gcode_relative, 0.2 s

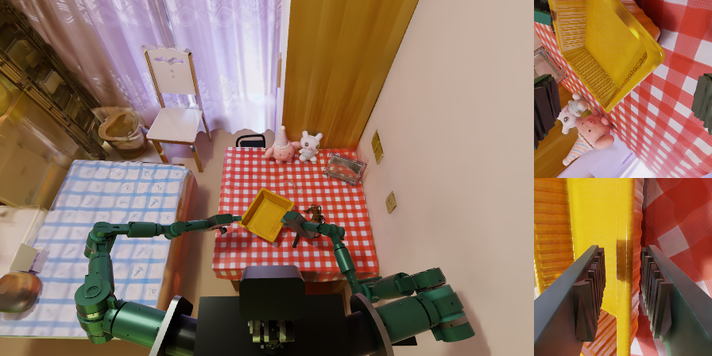R 501 -88 69, 45 54 -71, -36 -62 -70, 23. L 485 168 130, 38 -65 -65, 4 72 -69, 80. Camera -95 8 1383, 55 -1 -83, -2 -100 0

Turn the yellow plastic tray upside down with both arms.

T1 G91 G1 X0.0 Y0.0 Z0.0 A0.0 B0.0 C0.0 S12.6
